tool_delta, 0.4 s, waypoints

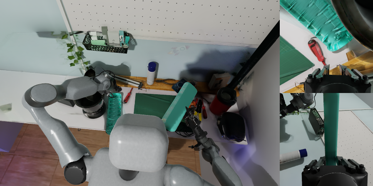R 287 861 473, -51 -45 73, 37 -88 -29, 29. L -124 1019 722, 27 87 41, -78 -5 63, 28. Camera 1119, 2 83 56, 100 -2 0

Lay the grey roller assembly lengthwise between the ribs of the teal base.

R500500500500500500471 L493488494488479456505
